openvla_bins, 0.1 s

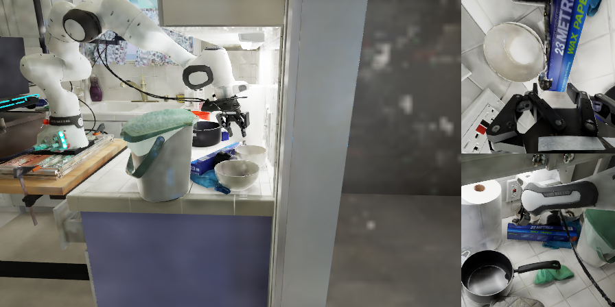R 27 -76 1151, 26 85 46, -84 -4 54, 56. Camera 396, 0 -95 -32

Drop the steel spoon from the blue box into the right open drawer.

131 131 131 132 126 130 169
